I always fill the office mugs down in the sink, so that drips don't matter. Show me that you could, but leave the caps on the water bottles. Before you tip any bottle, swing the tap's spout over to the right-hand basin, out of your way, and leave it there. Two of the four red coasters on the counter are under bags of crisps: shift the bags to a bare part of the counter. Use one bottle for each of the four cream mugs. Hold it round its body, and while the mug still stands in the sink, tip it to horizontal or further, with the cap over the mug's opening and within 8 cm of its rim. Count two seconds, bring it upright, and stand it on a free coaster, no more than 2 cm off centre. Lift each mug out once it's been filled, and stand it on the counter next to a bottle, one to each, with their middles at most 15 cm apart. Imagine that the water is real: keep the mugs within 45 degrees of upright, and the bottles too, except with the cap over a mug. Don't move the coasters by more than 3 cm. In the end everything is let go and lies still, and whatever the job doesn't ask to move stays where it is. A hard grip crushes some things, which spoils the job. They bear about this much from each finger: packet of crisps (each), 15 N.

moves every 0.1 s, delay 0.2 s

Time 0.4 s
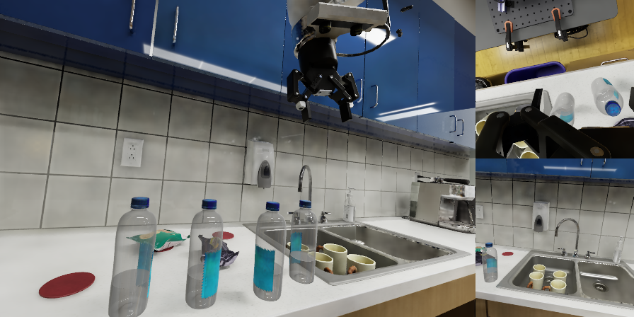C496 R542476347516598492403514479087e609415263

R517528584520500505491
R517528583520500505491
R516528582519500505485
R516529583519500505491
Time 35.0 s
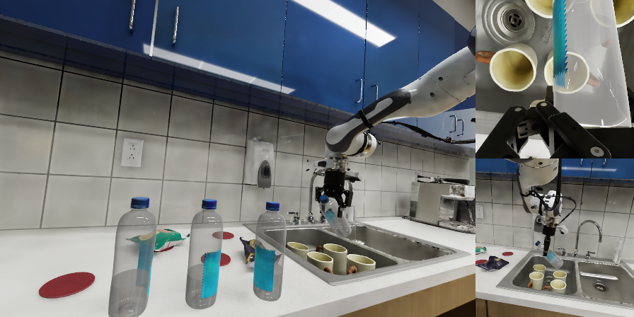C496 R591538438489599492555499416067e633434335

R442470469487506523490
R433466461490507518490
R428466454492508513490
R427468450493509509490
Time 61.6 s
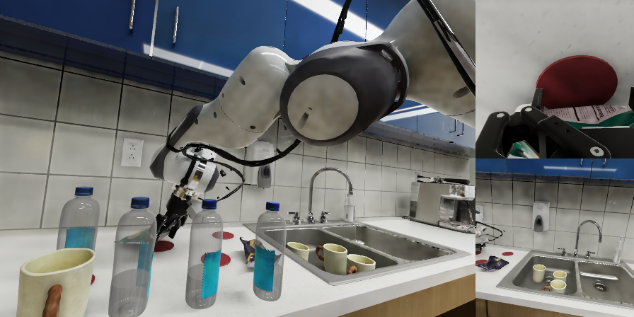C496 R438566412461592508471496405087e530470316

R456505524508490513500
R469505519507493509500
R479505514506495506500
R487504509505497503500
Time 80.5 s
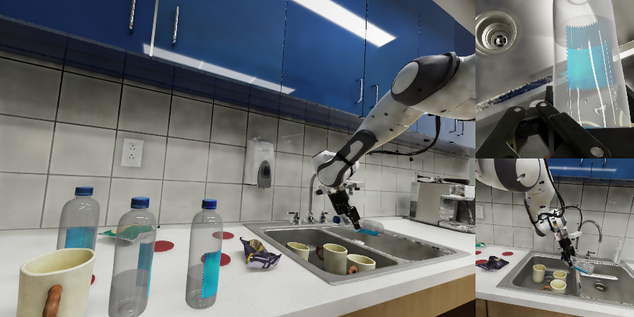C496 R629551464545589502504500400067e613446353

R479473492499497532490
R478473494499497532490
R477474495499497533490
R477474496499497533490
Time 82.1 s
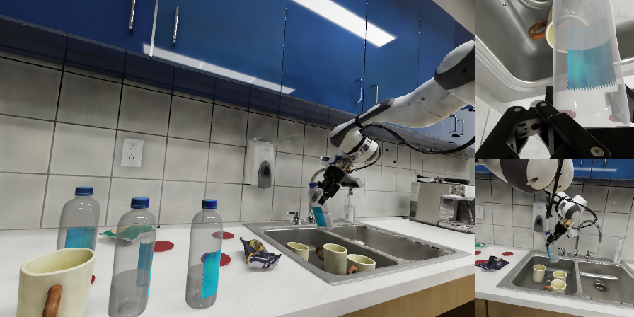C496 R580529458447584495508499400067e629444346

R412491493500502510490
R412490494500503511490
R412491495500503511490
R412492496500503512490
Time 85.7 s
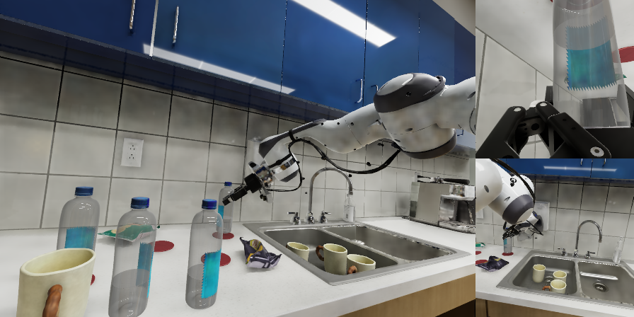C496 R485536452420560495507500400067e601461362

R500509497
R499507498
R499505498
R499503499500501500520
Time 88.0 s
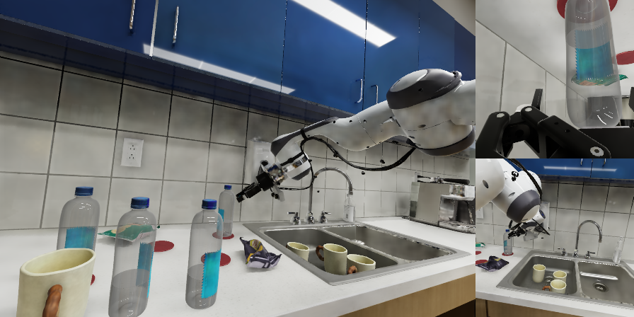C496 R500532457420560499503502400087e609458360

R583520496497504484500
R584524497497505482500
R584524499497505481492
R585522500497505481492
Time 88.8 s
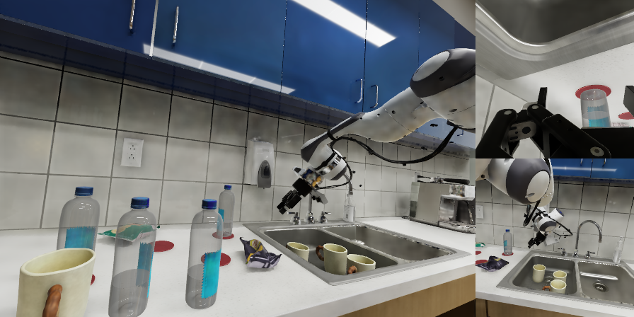C496 R549543463438578508491503400077e620448353

R583519502494508483492
R582518504494508483495
R582517506494508484492
R581516508493508484495
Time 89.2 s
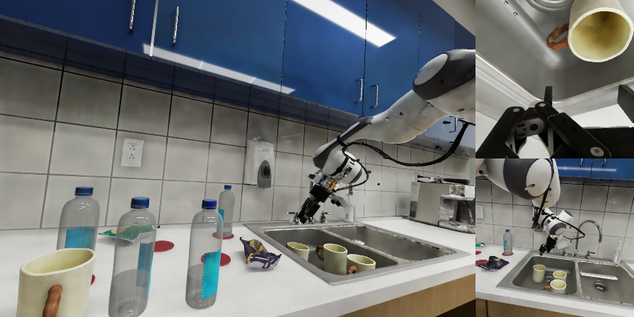C496 R573552466451587510484503401067e623447351

R575515509493508485493
R568515511494508486500
R552514511494506488494
R540513510495505490500
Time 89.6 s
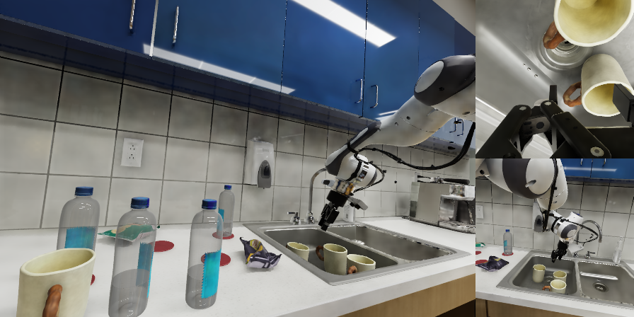C496 R598558467465593510477502403058e625448352

R523508509495504493500
R511504507496503495500
R504500505496502497500
R502499503497502497500
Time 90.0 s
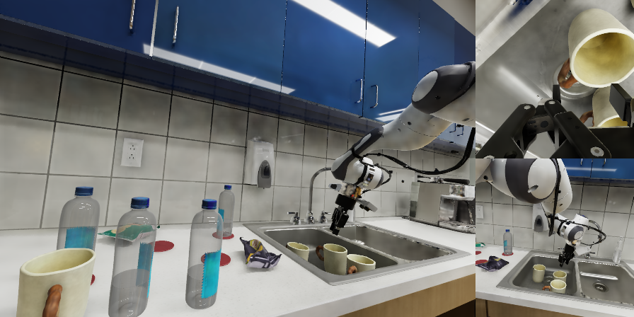C496 R610562469472596510474502404055e625451353

R503498502497502497500
R503499502497502497500
R502499502497501498500
R501500502
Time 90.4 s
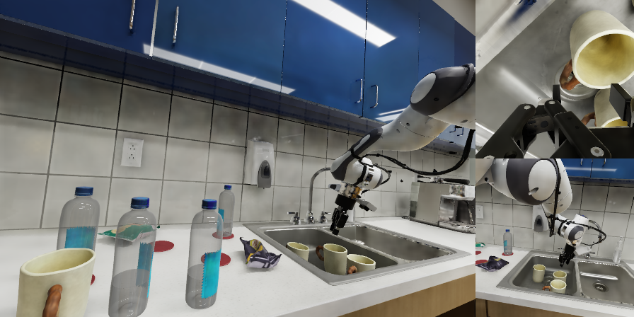C496 R610562470473596509473502404055e625452354

hold
hold
hold
hold
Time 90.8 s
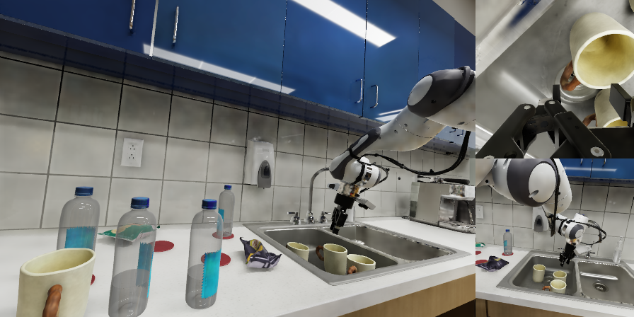C496 R611561470475597507472500404055e624453355

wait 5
R500511499
R500523499
R500539499
R500552501
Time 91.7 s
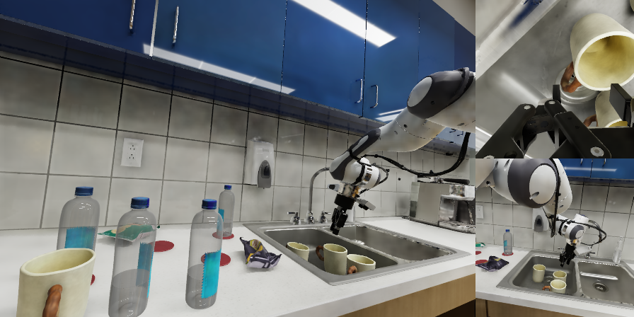C496 R611562470475597507472499404055e624454355

R500551504
R500545506
R500528508503500499500
R501514509504499499500
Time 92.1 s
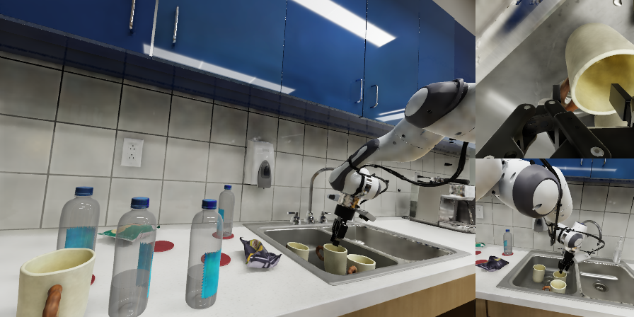C496 R611575468475597504472497404055e625459358

R501505509504499499500
R502501509504499500500
R502502507503499500500
R502503506503499500500
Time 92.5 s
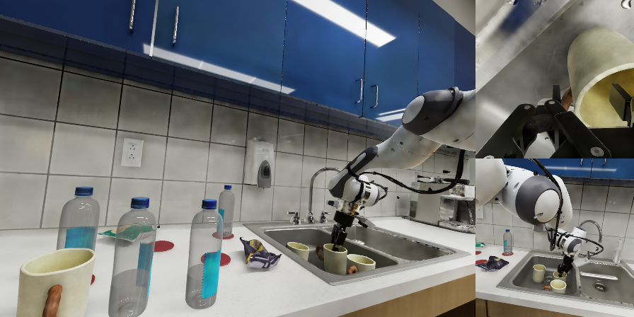C496 R610580468475597505471497404055e625462359

R501504505503499500500
R501504505
R501504505503499500460
R501504505503499500460
R501504506503499500460
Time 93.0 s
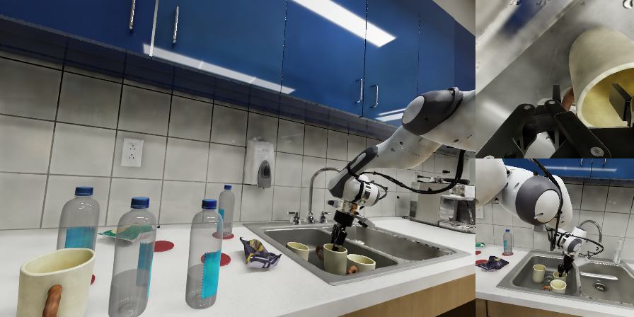C496 R611580469475597505471497404053e625463359

R501504505503499500460
R501503503502499500469
R500502502501500500478
R500500500500500500488
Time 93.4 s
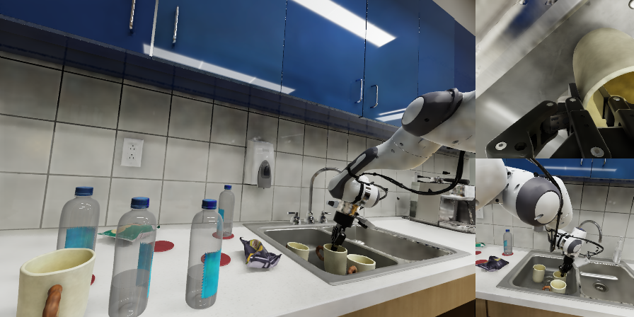C496 R611581470475597507472499404017e625463360

R499500499500500500491
R499485499500500500491
R499469499500500500491
R499457499
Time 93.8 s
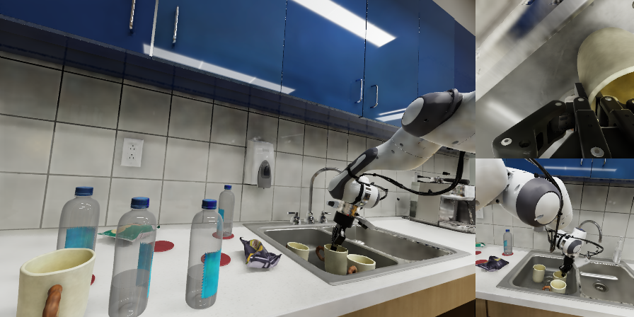C496 R611581470475597507472500404009e625463360

R499447499
R498453495
R496464492497500501491
R494477490497501502491
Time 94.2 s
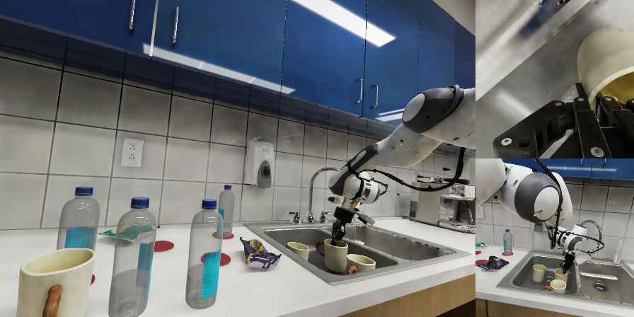C496 R612575472476597510473503404009e625461359

R493485489497501502491
R493488489497501502491
R493487489497501502491
R494487490497501502491
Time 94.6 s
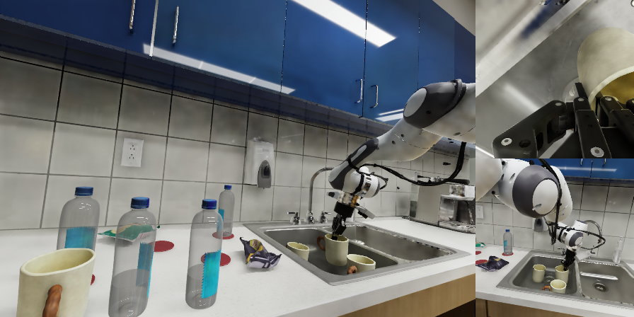C496 R612571473477597509473503404009e624458358

R496488492498502502491
R499492494
R501496496
R502500498
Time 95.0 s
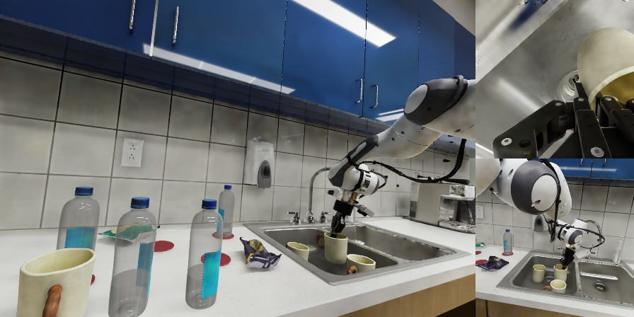C496 R611568471475597507473500404009e624456357

R502502500
R501503501
R499502503
R499501503
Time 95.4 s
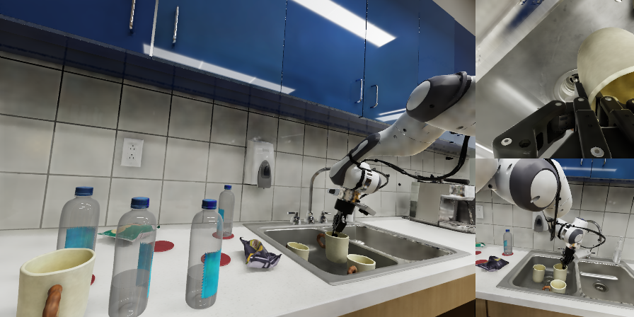C496 R611567469475597507472499404009e625455356

R499501504
R500501504
R500501503
R500501503
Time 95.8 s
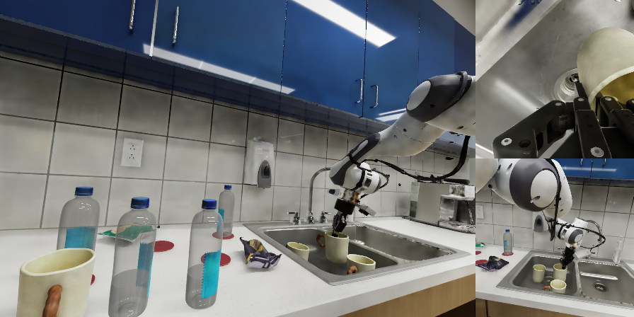C496 R611567469475597507472499404009e625455356

R501501503
R500488503
R500474503
R500450503
R501430500
R493419495
R484418492
R462437486498501499491
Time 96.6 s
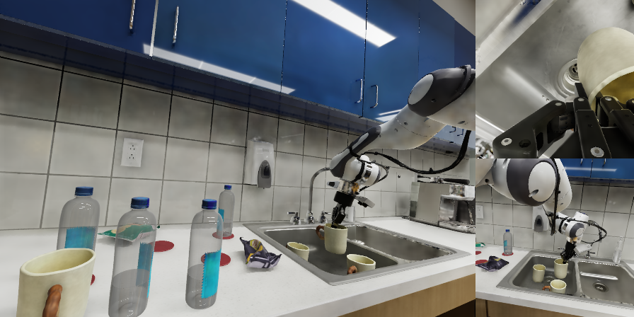C496 R610556472474596508471501404009e624451354

R443457482498503499491
R427480478498504499491
R418494475498504499491
R417500475499505498491
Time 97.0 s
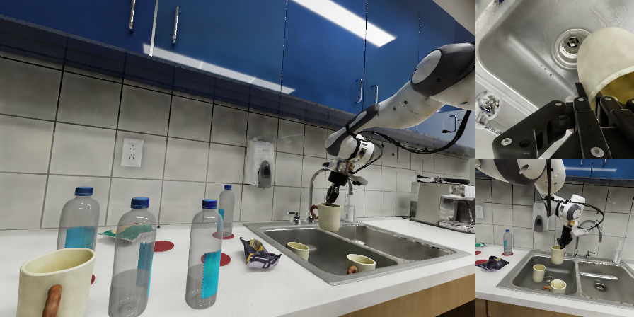C496 R599536471474596509470501405009e619442349

R419500477501505498491
R422498478501506498491
R423496479502506498491
R424495480502506498491
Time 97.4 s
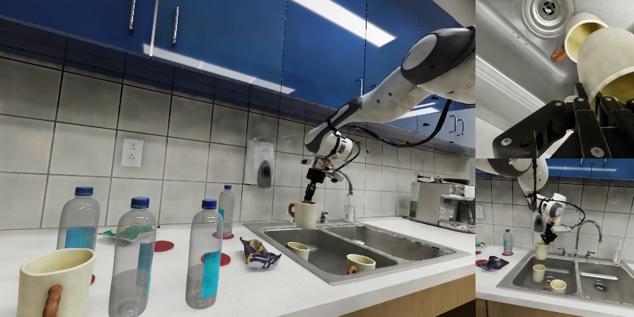C496 R572536464474596507467498406009e610438347

R424495481502506498491
R425495483502506497491
R426496484503505497491
R431502487503505496491
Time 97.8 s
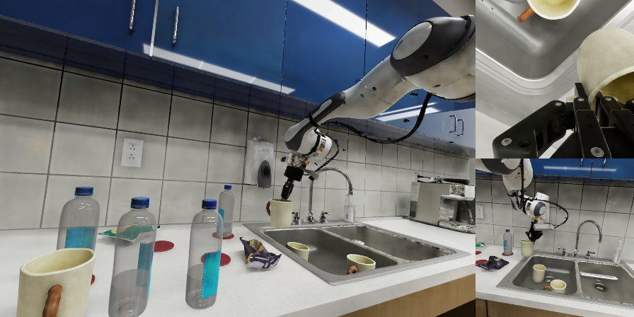C496 R545535458473596507462496408009e601436346

R437507491503505497491
R456521497503504497491
R473534504504503497491
R490535510504502497491
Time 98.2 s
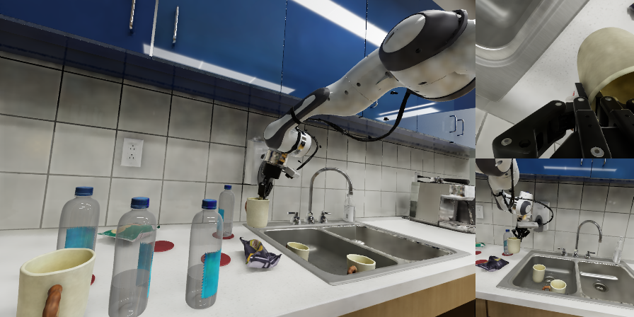C496 R522535451474596508458496409009e593437345

R500531513503501498491
R504522512503501498491
R504513511504500498491
R502508510504500498491
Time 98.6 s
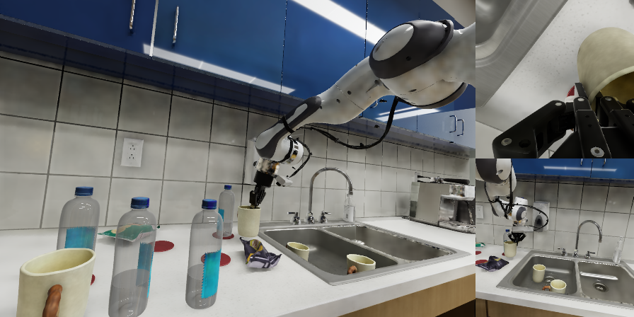C496 R516544450475596508456496410009e589440348

R501507509504499498491
R501508507504499498491
R502510507504499498491
R502508507504499498491
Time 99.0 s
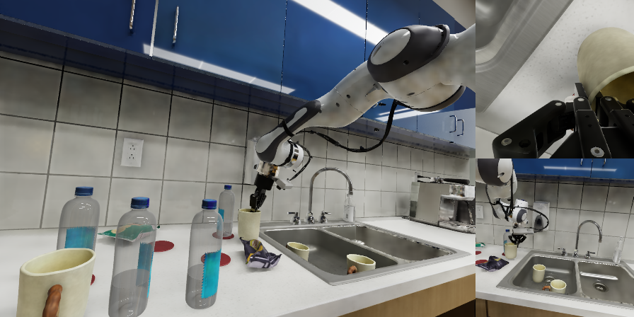C496 R517547450475596508455496411009e589441349

R502507506503499497491
R502505506503499497491
R502503506504499497491
R502503506504499498491
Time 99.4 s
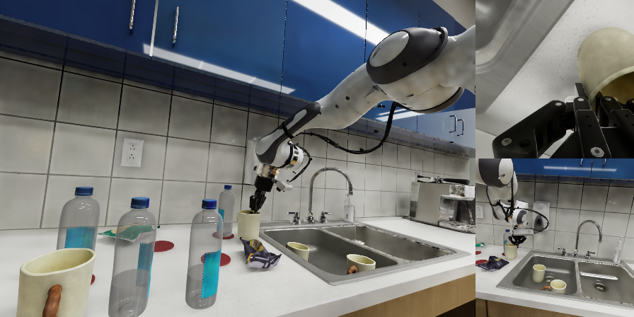C496 R516548450475596509455496411009e589442349

R502502506504500498491
R502502505503500498491
R502502503
R501502501
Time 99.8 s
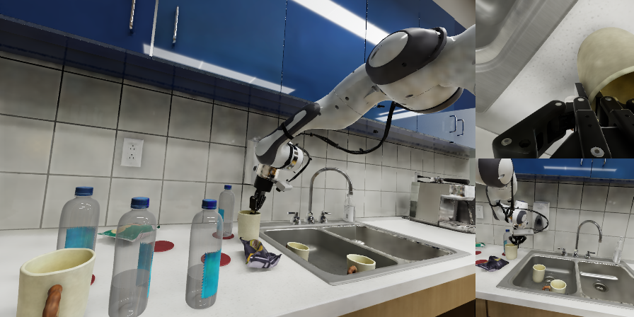C496 R517548451476596510456499410009e589442349

hold
hold
hold
hold
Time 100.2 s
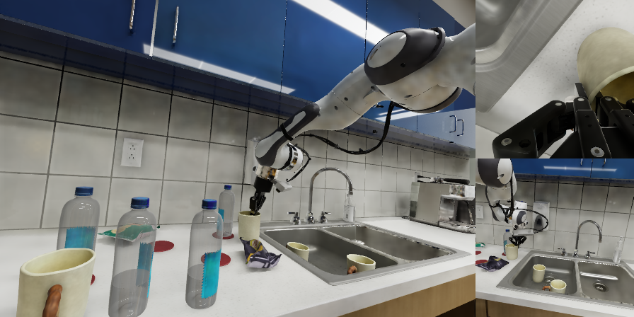C496 R517549452477597512456500410009e588442349

hold
R500500500500500500531
R500500500500500500531
R500499500499500500530
R501499498499500500520
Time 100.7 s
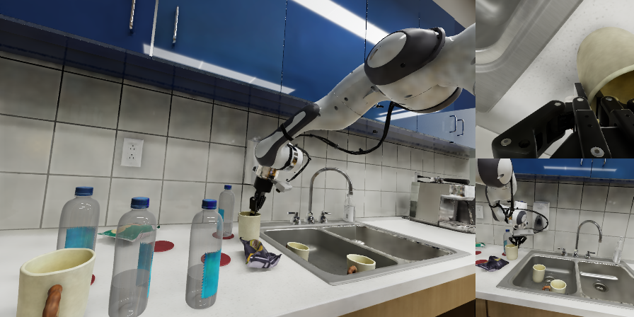C496 R517549452477596512456500410015e588442349

R501486498499500500511
R501472498
R500456493499498500500
R499445486498497501500
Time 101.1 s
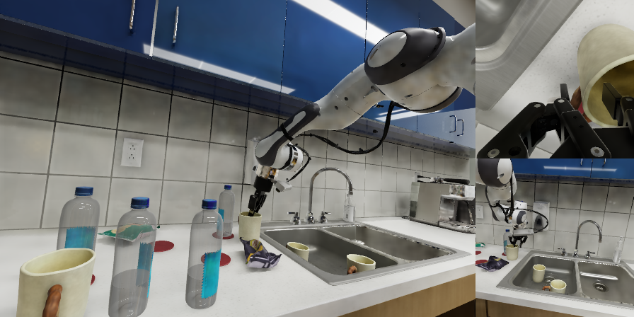C496 R517547453476596513455501410040e588442348

R496451465499492505500
R494462447500487509500
R494480424500481512500
R495491410502477514500
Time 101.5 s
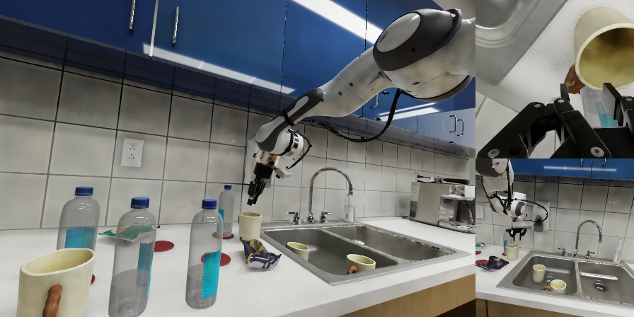C496 R514533451474595515458503409040e590436343

R496497403503476515508
R499498400504475515508
R500498401505476515514
R501497404505476515509
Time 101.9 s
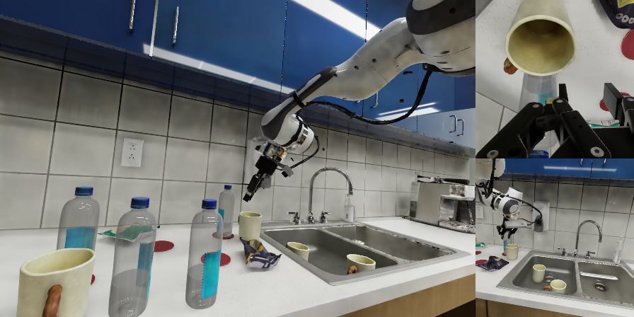C496 R508528429455589507478497402045e595425332

R500496406505476515515
R499495407504476515509
R496492408502475515515
R494489409501475516509
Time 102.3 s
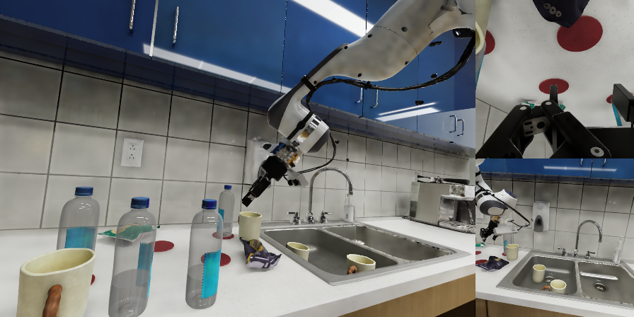C496 R505527401439579496502497400063e596417316

R492487415501477516515
R490486421500478516508
R491487437501482514510
R491487450501485512500
